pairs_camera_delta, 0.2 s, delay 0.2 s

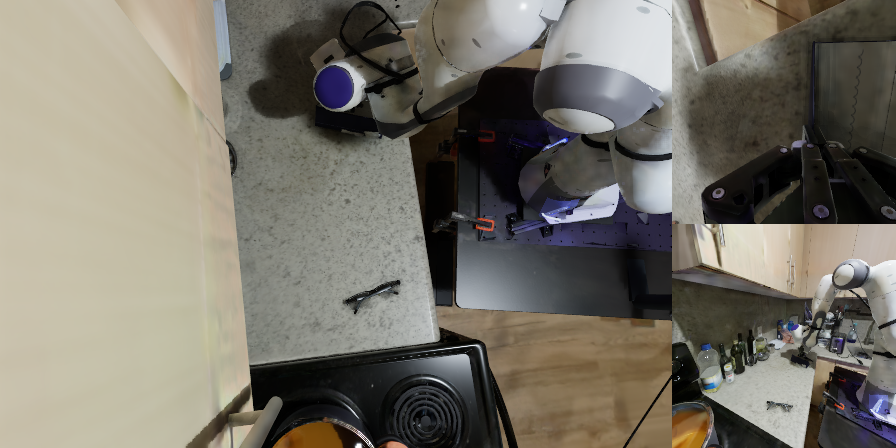R 51 -337 1064, 16 -32 93, -17 92 35, 2. Camera 1036, 0 -15 -99

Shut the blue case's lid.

position x=-1 y=+3 z=-27 rotation rx=+4.0 ry=+1.1 rz=+0.0 grip=-2
